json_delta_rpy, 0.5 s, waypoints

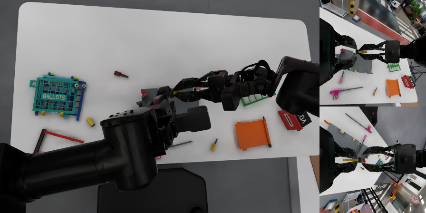R 459 13 148, 2 76 -65, 84 34 42, 10. L 436 37 165, 52 -38 -77, -85 -33 -41, 33. Camera 300 194 843, 15 -18 -97, -3 -98 18

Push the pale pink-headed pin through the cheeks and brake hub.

{"right": {"position": {"x": 0.1, "y": -0.1, "z": 0.0}, "rotation": {"roll": 0.0, "pitch": 0.0, "yaw": 0.1}, "grip": 0.00}, "left": {"position": {"x": -17.8, "y": 8.9, "z": 15.1}, "rotation": {"roll": -1.3, "pitch": 0.1, "yaw": 3.1}}}
